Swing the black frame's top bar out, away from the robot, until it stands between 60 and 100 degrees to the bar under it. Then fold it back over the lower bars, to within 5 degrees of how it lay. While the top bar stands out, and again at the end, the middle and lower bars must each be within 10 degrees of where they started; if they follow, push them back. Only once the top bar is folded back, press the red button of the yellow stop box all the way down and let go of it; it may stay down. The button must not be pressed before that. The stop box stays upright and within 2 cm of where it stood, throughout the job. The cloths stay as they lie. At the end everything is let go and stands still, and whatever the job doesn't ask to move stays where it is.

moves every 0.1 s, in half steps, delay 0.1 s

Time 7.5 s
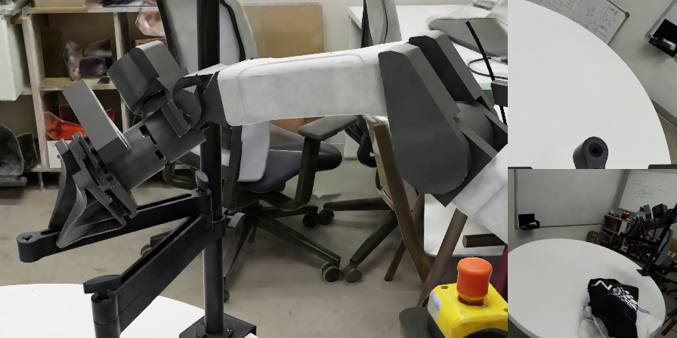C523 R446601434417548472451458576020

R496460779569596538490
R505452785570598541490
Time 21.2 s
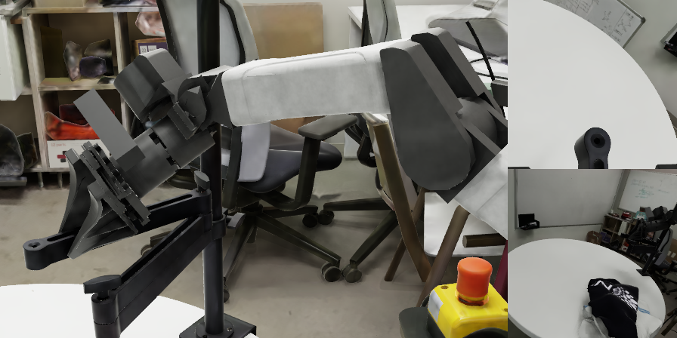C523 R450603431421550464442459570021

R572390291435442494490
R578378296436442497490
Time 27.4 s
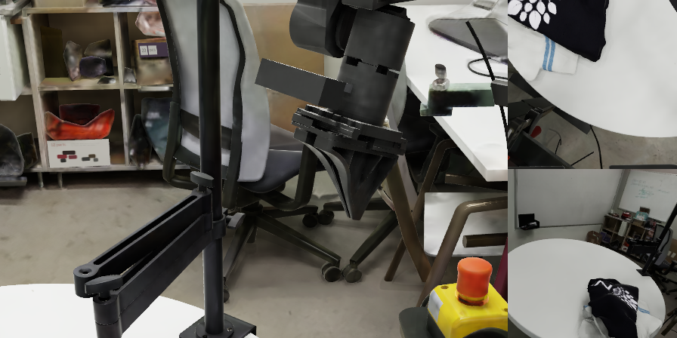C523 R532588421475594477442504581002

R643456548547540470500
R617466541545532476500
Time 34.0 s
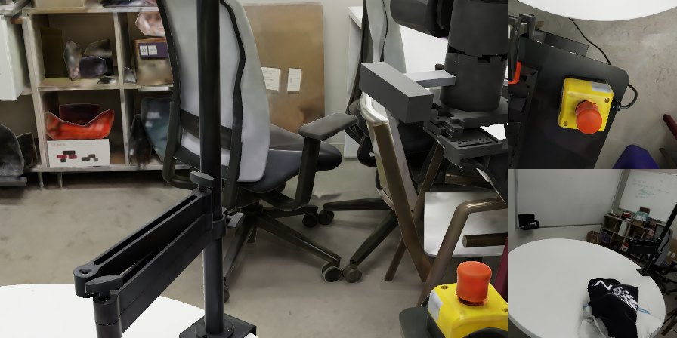C523 R565581426496600506466493594074

R494490504
R496496500
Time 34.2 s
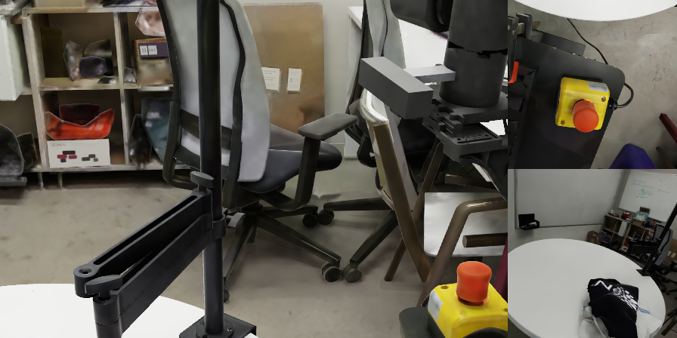C523 R564580427496600508466491594074

hold
hold
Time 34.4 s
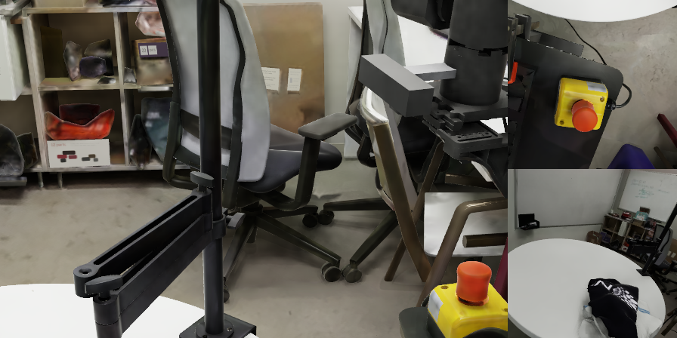C523 R564580427495600508465491593074

hold
hold
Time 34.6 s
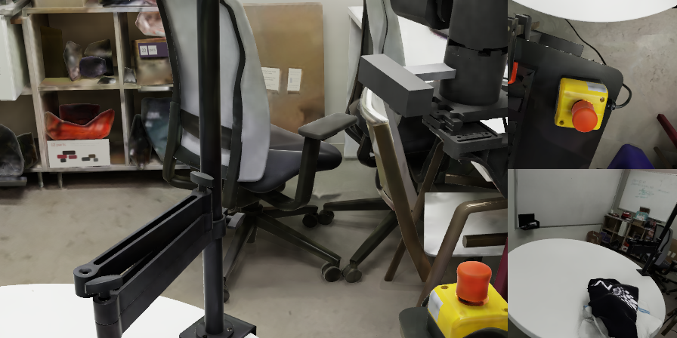C523 R564580427496600508465491593074

hold
hold
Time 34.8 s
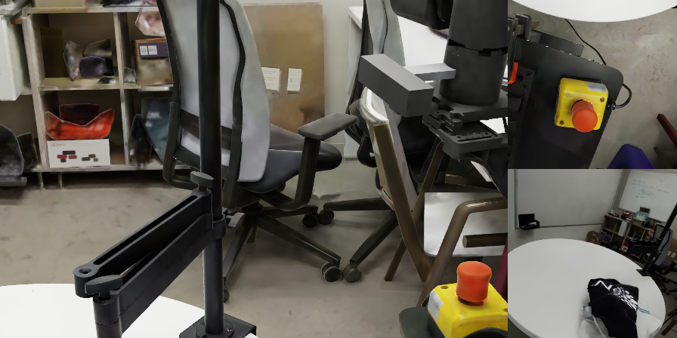C523 R564580427496600508465491593074

hold
hold
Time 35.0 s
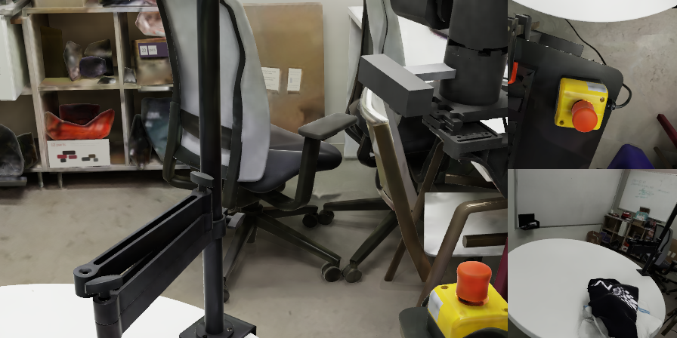C523 R564580427495600508465491593074

hold
hold
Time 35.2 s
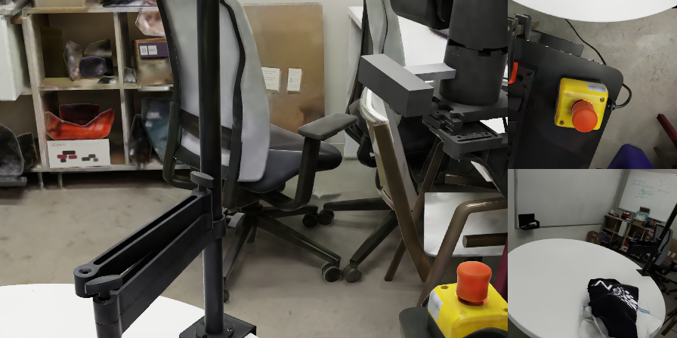C523 R564580427495600508465491593074

hold
hold
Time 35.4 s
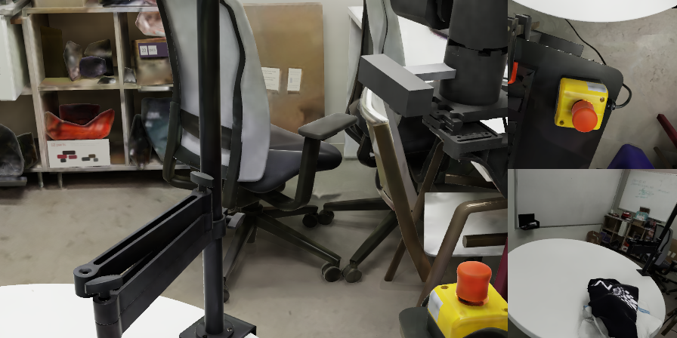C523 R564580427495600508465491593074

done
